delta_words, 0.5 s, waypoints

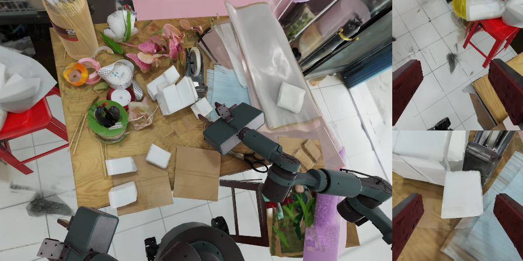R 192 626 245, -41 67 62, 78 -9 62, 56. L -154 566 -79, -61 77 18, 27 -1 96, 51. Camera 721, 22 94 28, 97 -23 0

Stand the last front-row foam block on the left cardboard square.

R right 4 away 6 tipaway 0 open 1 L right 0 tipaway 0 close 1
